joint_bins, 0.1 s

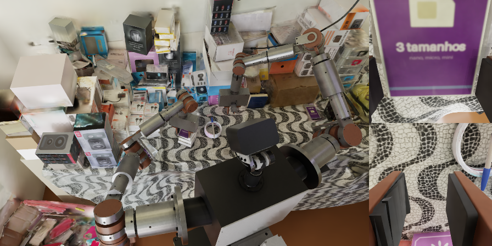R joints 29 76 -47 -79 132 62 -106, 453 -246 153, 0 -1 -100, 33 94 0, 23. L joints -149 -101 152 -71 -49 106 -37, 451 23 97, -1 -2 -100, -69 -72 2, 57. Camera -287 303 1210, 57 -22 -79, -37 -93 -1

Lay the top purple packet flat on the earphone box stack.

128 128 128 128 128 128 128 84 129 128 128 126 130 128 127 247
